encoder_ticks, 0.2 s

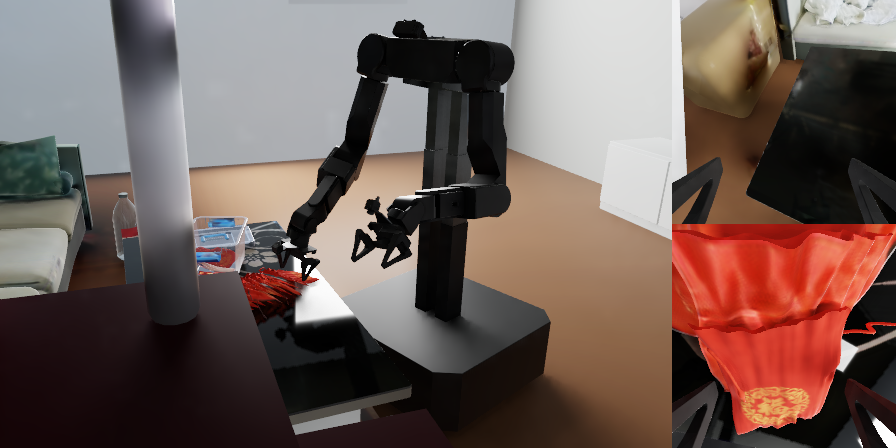R joints -13 10 32 -61 -17 -19 59, 497 -181 45, 19 -10 -98, 11 -99 13, 98. L joints 7 -10 1 90 0 -1 -39, 612 284 269, 84 10 -53, 1 -98 -17, 99. Torso joints 111. Base. Camera 1491 1199 820, -61 -72 -34, -76 65 0
1900,2165,2417,1349,1859,1830,2722,98,2125,1934,2058,3070,2048,2033,1601,99,111,0,0,2048

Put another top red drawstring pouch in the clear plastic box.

1897,2162,2416,1365,1857,1834,2710,98,2125,1934,2058,3070,2048,2033,1601,99,111,0,0,2048
